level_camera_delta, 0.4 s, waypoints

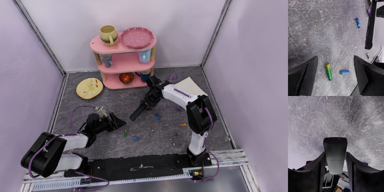R -8 825 499, -34 92 22, 71 40 -58, 37. L -151 869 399, 66 42 62, 62 -77 -15, 66. Camera 925, -1 82 57, 100 1 0

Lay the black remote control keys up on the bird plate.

R479473530531501558463 L502424556472518429508
